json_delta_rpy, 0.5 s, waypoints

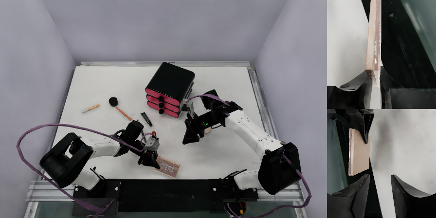R 183 -83 168, -15 81 -57, 81 -23 -53, 31. L 95 31 75, -42 -86 -29, -89 32 32, 12. Camera -147 7 965, 51 0 -86, 0 -100 0

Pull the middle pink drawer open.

{"right": {"position": {"x": 43.0, "y": 18.0, "z": -29.6}, "rotation": {"roll": -7.8, "pitch": -5.1, "yaw": -16.1}}, "left": {"position": {"x": -25.4, "y": 36.0, "z": 54.8}, "rotation": {"roll": -1.4, "pitch": 13.8, "yaw": 0.8}, "grip": 0.00}}
